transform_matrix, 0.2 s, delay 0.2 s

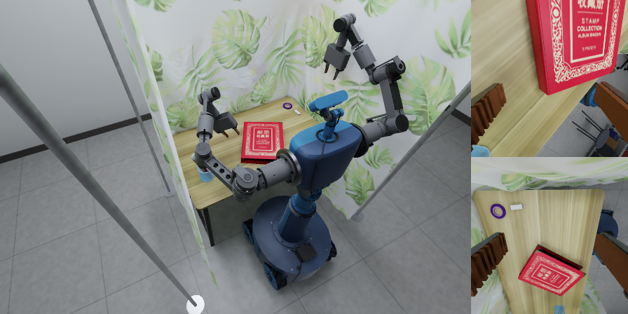R 424 -388 400, 0 0 -100, -100 -1 0, 68. L 441 233 171, -23 -46 -86, -51 -70 50, 68. Camera -444 649 1166, 57 -28 -78, -44 -90 0
right matrix: 0.006 -1.000 0.003 0.424 -1.000 -0.006 -0.002 -0.388 0.002 -0.003 -1.000 0.400; gripper: 0.068
left matrix: 0.830 -0.511 -0.225 0.441 -0.553 -0.697 -0.457 0.233 0.076 0.503 -0.861 0.171; gripper: 0.068

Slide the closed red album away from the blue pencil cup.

right matrix: 0.005 -1.000 0.003 0.424 -1.000 -0.005 -0.004 -0.388 0.004 -0.003 -1.000 0.400
left matrix: 0.868 -0.388 -0.311 0.435 -0.497 -0.662 -0.561 0.184 0.012 0.642 -0.767 0.113
